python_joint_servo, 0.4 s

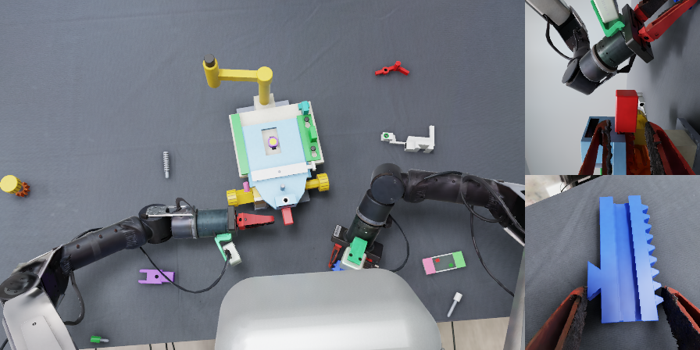R joints 6 142 -72 12 -73 -87, 220 -141 14, -63 35 -70, 51 86 -3, 49. L joints 4 143 -87 93 -36 44, 328 18 91, -6 -100 0, 0 0 -100, 27. Camera 169 47 1035, 26 -3 -97, -10 -99 0
right.servo_j([0.111, 2.472, -1.258, 0.215, -1.281, -1.525])
right.gripper.move(0.049)
left.servo_j([0.065, 2.495, -1.522, 1.628, -0.631, 0.759])
left.gripper.move(0.027)

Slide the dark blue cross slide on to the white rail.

right.servo_j([0.156, 2.457, -1.207, 0.246, -1.293, -1.491])
right.gripper.move(0.007)
left.gripper.move(0.025)
